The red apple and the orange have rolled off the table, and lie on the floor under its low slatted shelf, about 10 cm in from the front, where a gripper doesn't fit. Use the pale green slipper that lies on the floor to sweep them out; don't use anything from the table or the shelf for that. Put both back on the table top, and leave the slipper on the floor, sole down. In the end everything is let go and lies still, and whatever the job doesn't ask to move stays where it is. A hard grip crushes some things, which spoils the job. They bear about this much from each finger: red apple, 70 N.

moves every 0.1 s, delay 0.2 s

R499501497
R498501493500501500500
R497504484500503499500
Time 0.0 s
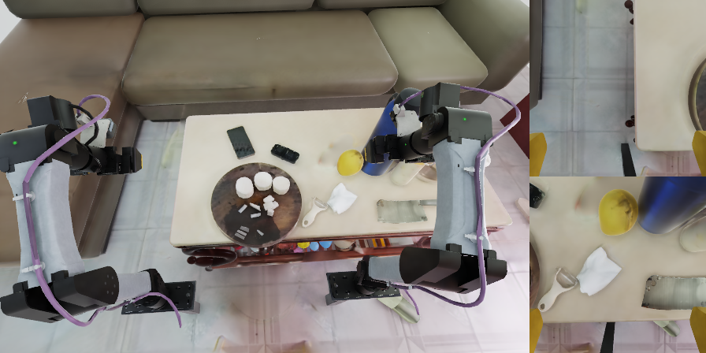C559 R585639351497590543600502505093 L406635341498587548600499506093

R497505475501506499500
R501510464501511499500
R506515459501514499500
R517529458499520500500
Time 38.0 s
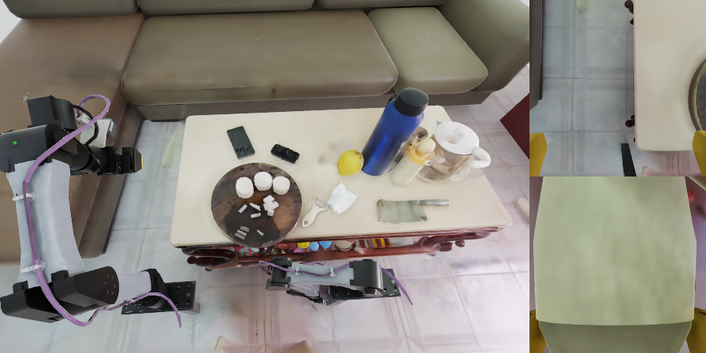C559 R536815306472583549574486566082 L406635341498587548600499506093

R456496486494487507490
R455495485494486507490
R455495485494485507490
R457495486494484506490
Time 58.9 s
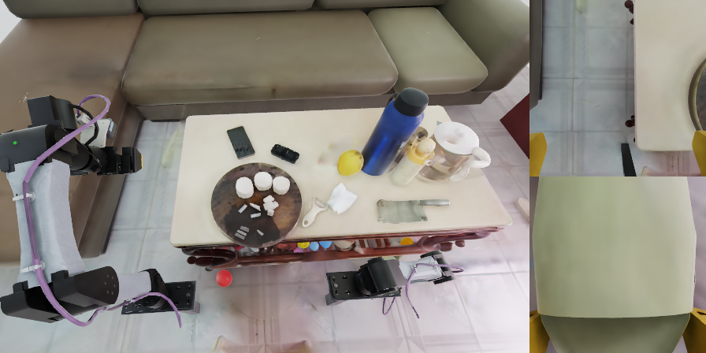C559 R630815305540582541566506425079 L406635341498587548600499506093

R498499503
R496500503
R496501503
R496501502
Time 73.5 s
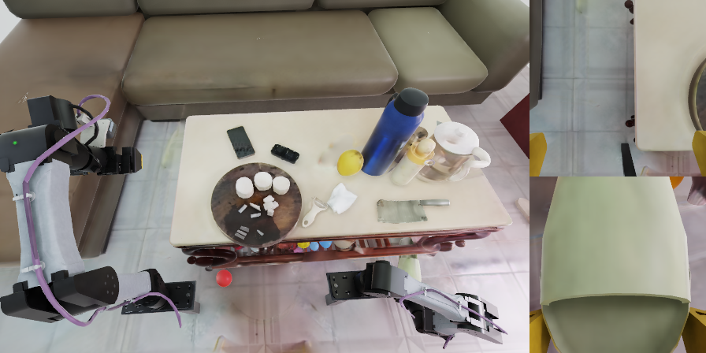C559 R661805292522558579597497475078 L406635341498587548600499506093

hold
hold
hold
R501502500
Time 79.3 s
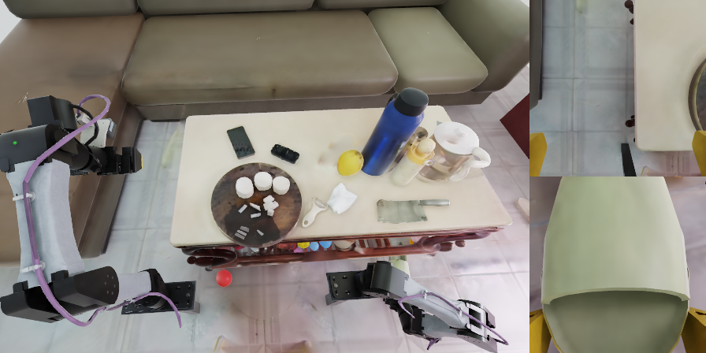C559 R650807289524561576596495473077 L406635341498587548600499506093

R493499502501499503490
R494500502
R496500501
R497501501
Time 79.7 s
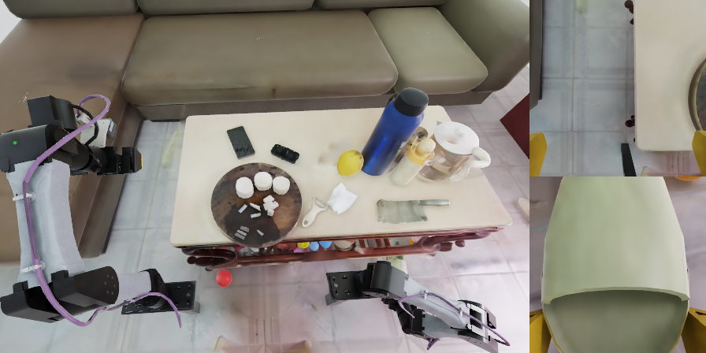C559 R648806290521561577597496476077 L406635341498587548600499506093

hold
hold
hold
R504500500501500500490
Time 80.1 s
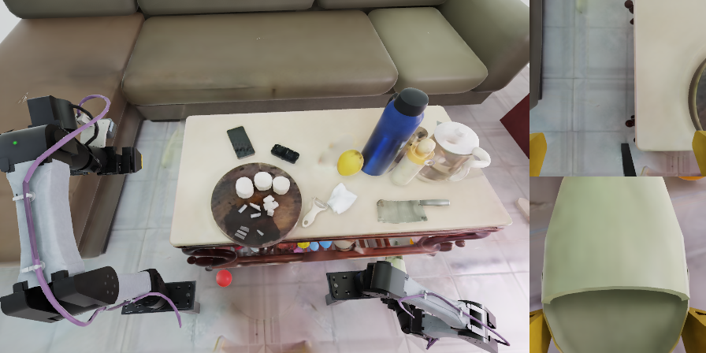C559 R647806291520560577597498476077 L406635341498587548600499506093

R507499500503500499490
R517497500505500498490
R525495502507500497490
R535495505508500497490
R536495510508500499490
R535498515508500501490
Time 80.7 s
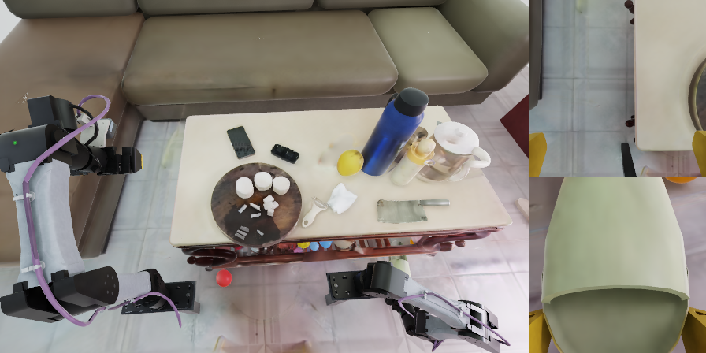C559 R653805289522559578597496476077 L406635341498587548600499506093

R531501520508500504490
R525504519507500505490
R516508518507501506490
R505511517506501507490
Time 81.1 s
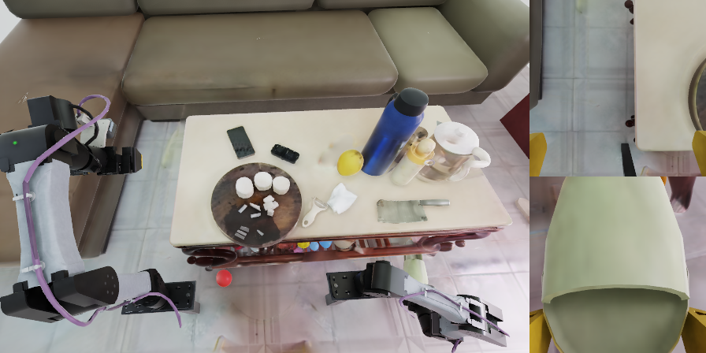C559 R669802289524556579597491477077 L406635341498587548600499506093

R506511514505502505490
R506511511504502502490
R506514509502502501490
R505516506
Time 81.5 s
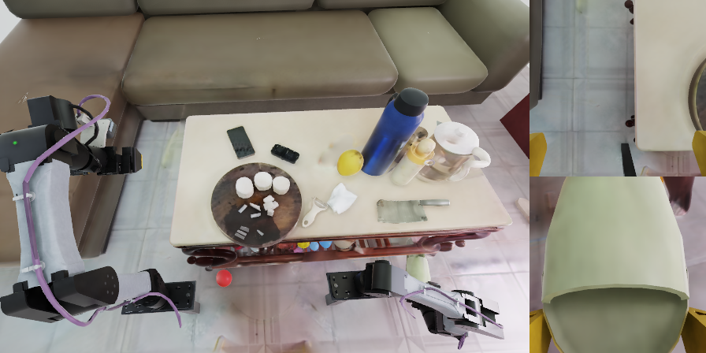C559 R672804292520556580597498477077 L406635341498587548600499506093

R505517505
R505515504500501499490
R504513503
R445526499493501500490
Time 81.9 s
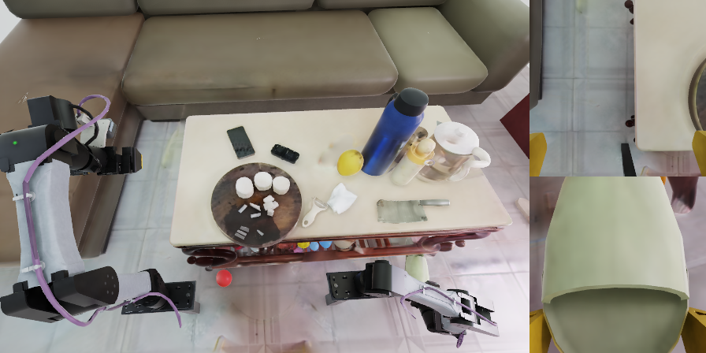C559 R672806294520555581597500477077 L406635341498587548600499506093

R386540494488501502490
R377537502487501502490
R406527508488499498490
R467516518489496489490
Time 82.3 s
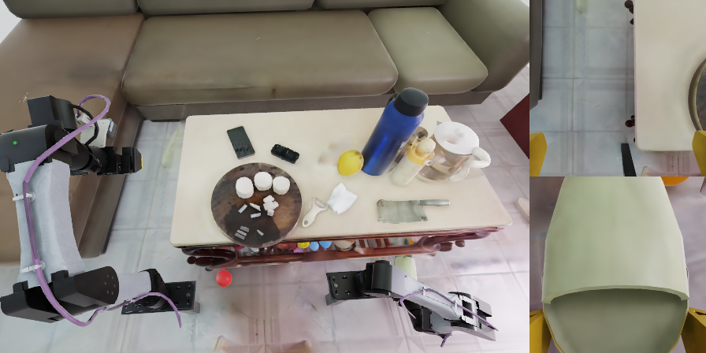C559 R652810293517558580596506474077 L406635341498587548600499506093

R503510524490495485490
R513509520492497487490
R508507515495500493490
R505506505497503496490
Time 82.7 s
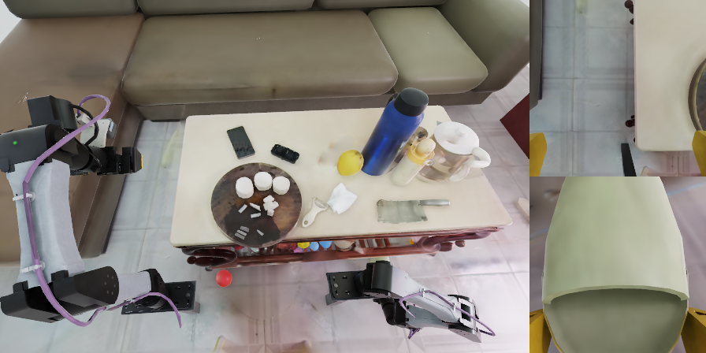C559 R634813297516563576597504476077 L406635341498587548600499506093

R504506500498503496490
R500506501498502497490
R497506502
R496506502
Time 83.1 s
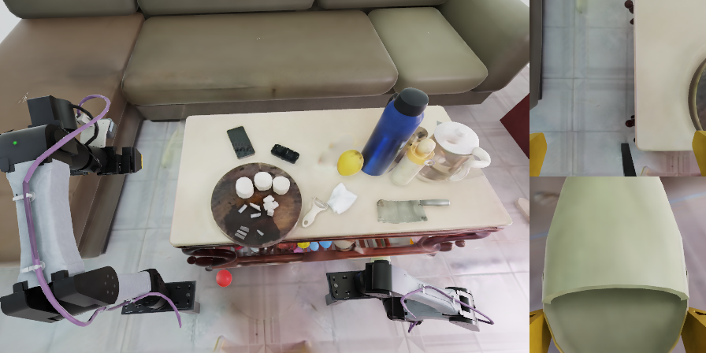C559 R637813301518565574597499477077 L406635341498587548600499506093

R495506502
R494506502
R493505502
R493504502
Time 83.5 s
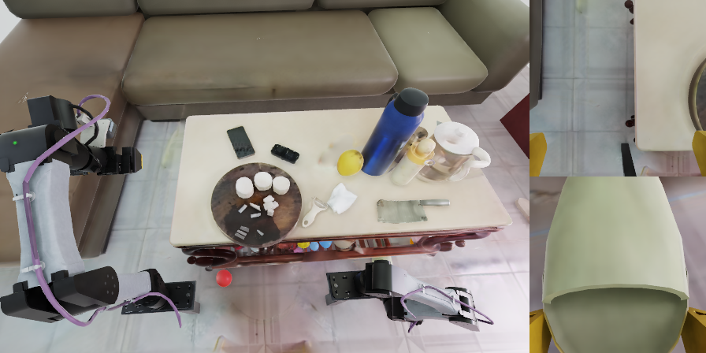C559 R638814300520565573597497476077 L406635341498587548600499506093

R495503502
R496502502
R497501501
R498501501
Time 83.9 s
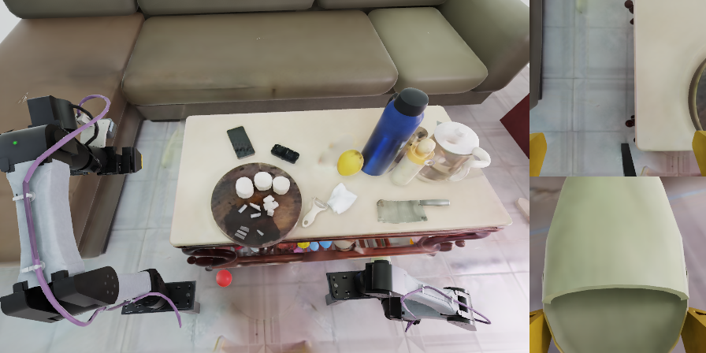C559 R637814301521565573597496475077 L406635341498587548600499506093

hold
hold
hold
hold
hold
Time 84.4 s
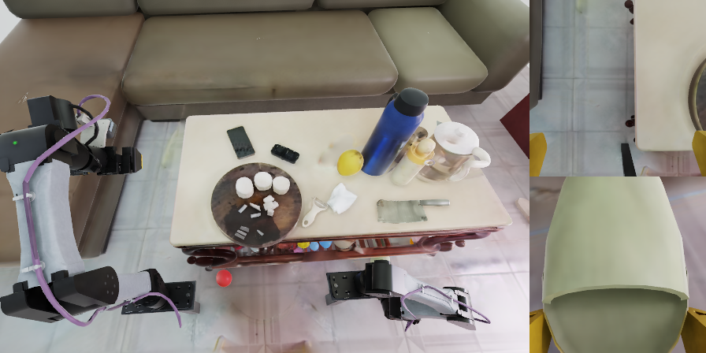C559 R637815301520565573597497476077 L406635341498587548600499506093

R499500495502500501490
R499500490503500500490
R502497479503500500490
R505494471504500499490
R514486469505499499490
R523478471506498498490
R536469482508497497490
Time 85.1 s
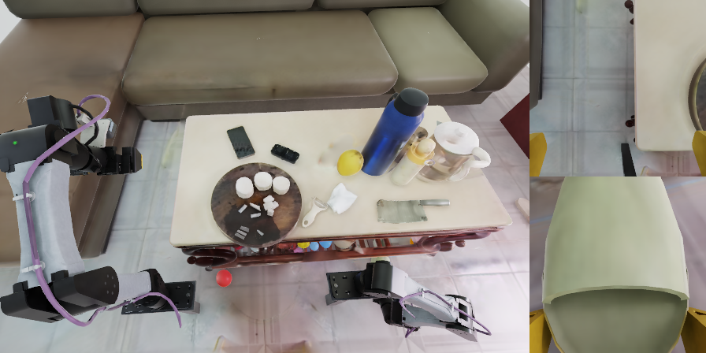C559 R636815295521564574597498474077 L406635341498587548600499506093

R550461488510498495490
R561462494511499494490
R566465499512500494490
R567471503511501496490
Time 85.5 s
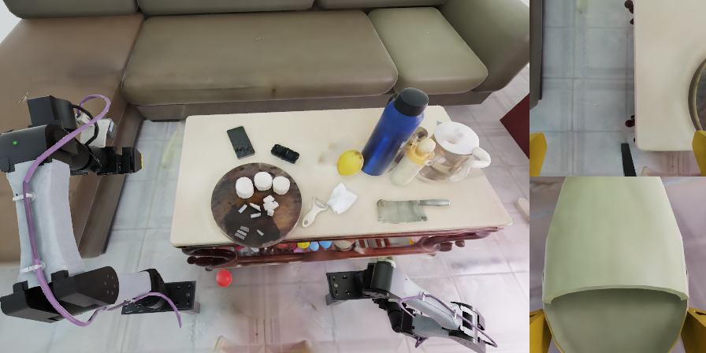C559 R640813291519563576597500476077 L406635341498587548600499506093

R566474505511502498490
R559476504510503500490
R552479503509503501490
R534485504508503503490
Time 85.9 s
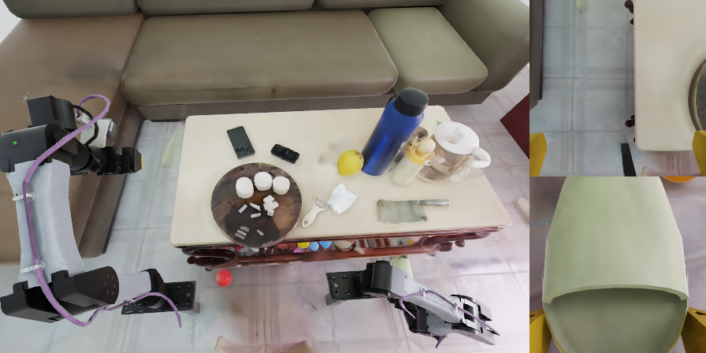C559 R659809292520558579598495479077 L406635341498587548600499506093

R521490505507503504490
R508497506506502504490
R503503505505502504490
R504506503504502503490
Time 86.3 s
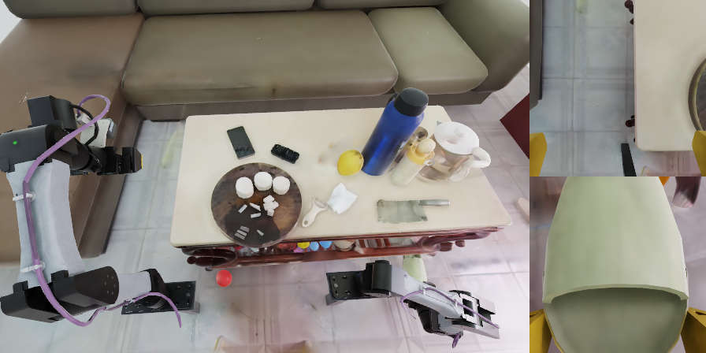C559 R670807292522558579597494477077 L406635341498587548600499506093

R507506502502502502490
R509503500
R510501499
R512498498
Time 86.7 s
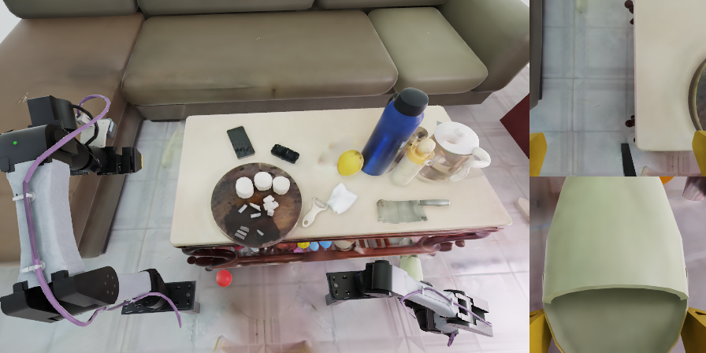C559 R668811294520557580597498477077 L406635341498587548600499506093

R511496497
R511494497
R511494498
R511494498
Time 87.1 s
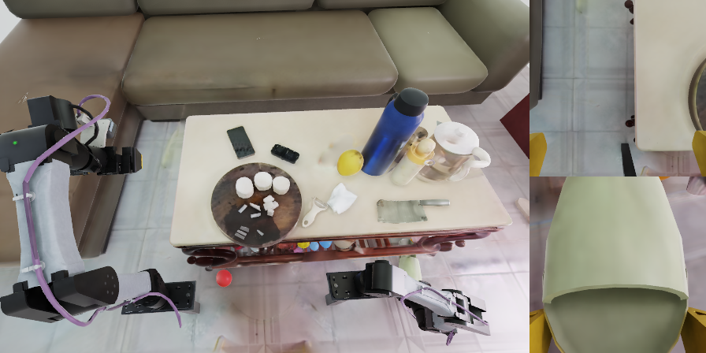C559 R668812294520558579597498477077 L406635341498587548600499506093

R511494498
R510494498
R507494499
R504495500
R502496500
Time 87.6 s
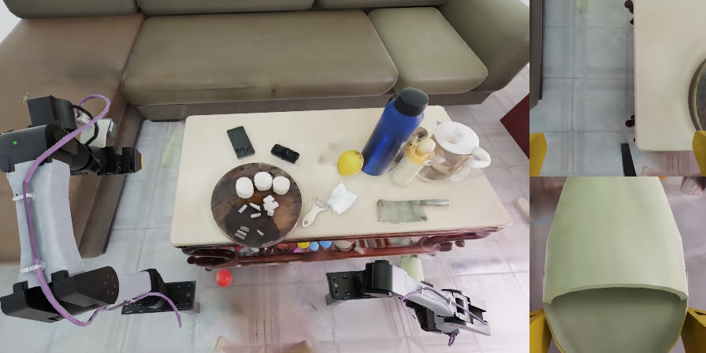C559 R670812293521558579597498476077 L406635341498587548600499506093

R502496500
R502496500
R502497500
R502497500
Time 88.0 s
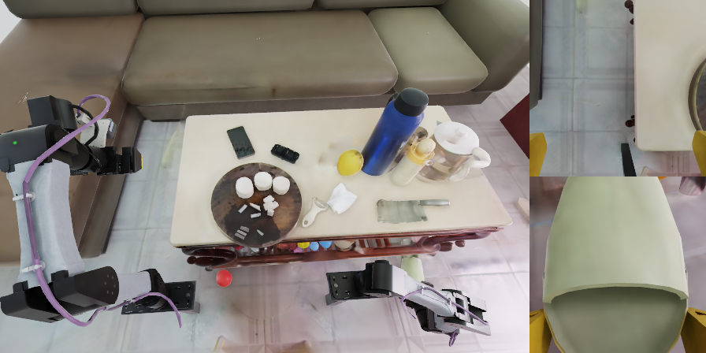C559 R670812293521558579597499476077 L406635341498587548600499506093

R502498500
R502498500
R502498500
R502499500
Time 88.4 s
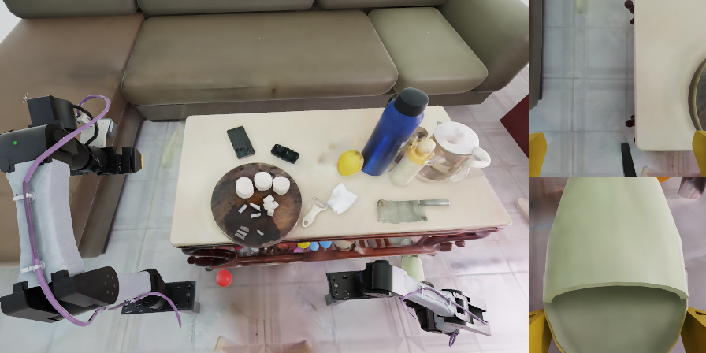C559 R670811294521557580597499475077 L406635341498587548600499506093

hold
R502499499
R502500499
R502500499
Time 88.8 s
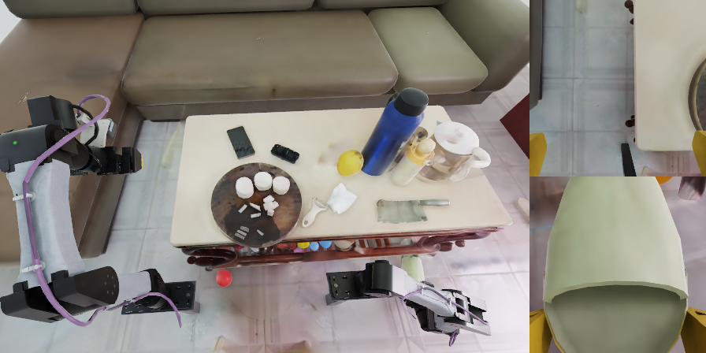C559 R670811294521556580597499475076 L406635341498587548600499506093

R502500499
R502500499
R502500498
hold
R500500499499500501490
R498500500500500503490
R489500496500500503490
R481500492501500503490
R468499483502501503490
R458498474503503502490
R454494464504508501490
R457489458505512499490
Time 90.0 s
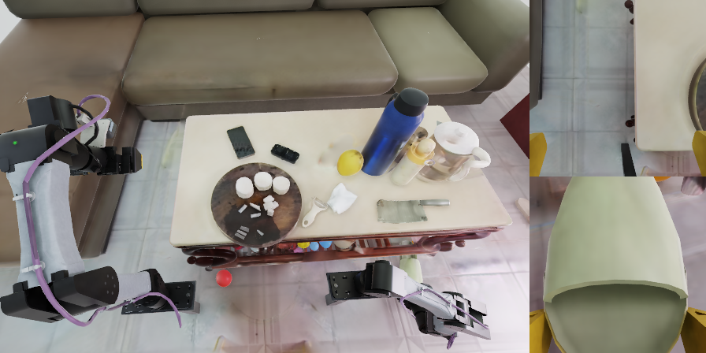C559 R666811291521556580597501474076 L406635341498587548600499506093

R467484464508516504490
R477481471512518508490
R486479482515518514490
R489479489519519518490
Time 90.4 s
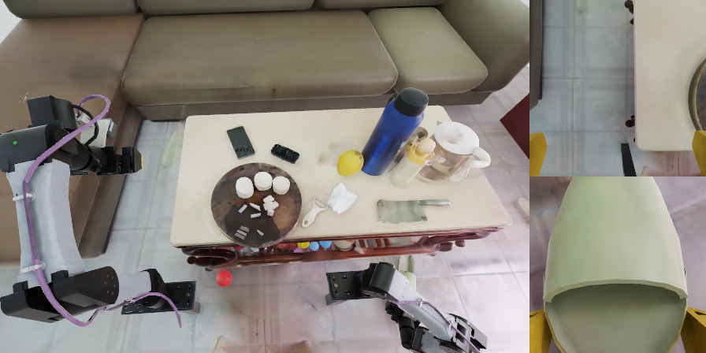C559 R653811277534552578590506457076 L406635341498587548600499506093

R490478496523522524490
R490478500526524528490
R492478503530526532490
R497478502531526533490
